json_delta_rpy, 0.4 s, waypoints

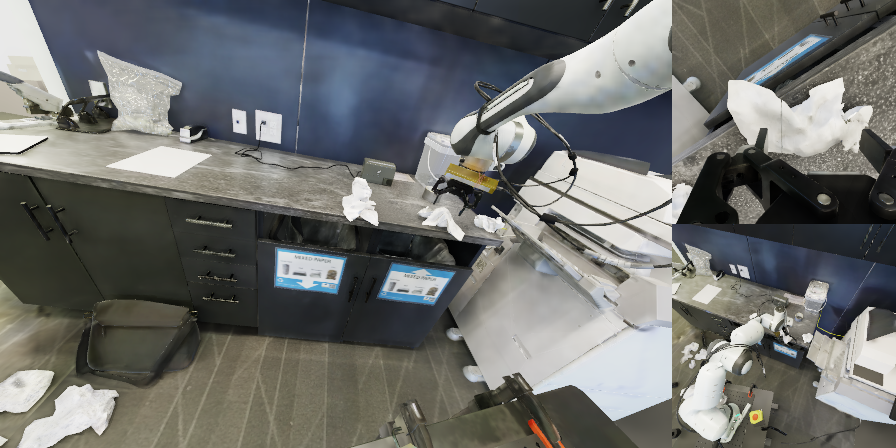R 712 -239 76, 11 -4 -99, 70 72 5, 88. Camera 122 343 380, 81 -26 -53, -19 -97 18

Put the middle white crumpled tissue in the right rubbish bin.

{"arm": {"position": {"x": 10.5, "y": -4.2, "z": -30.8}, "rotation": {"roll": -0.6, "pitch": -1.4, "yaw": 0.2}, "grip": 0.55}}
